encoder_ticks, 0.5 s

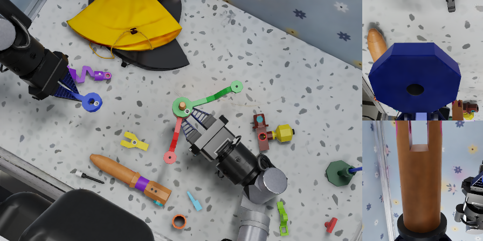R joints -26 -19 17 -59 -128 66 -24, 401 18 172, 26 96 0, -96 26 0, 22. L joints -34 91 -42 -101 123 64 -13, 305 267 187, -5 -50 -86, 99 5 -9, 12. Camera 191 -101 1317, 16 9 -98, 48 -87 0
1748,1832,2239,1380,595,2804,1775,22,1657,3079,1565,896,3445,2775,1897,12

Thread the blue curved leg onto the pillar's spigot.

1748,1832,2239,1380,595,2804,1775,0,1540,2987,1582,878,3357,2863,1779,0
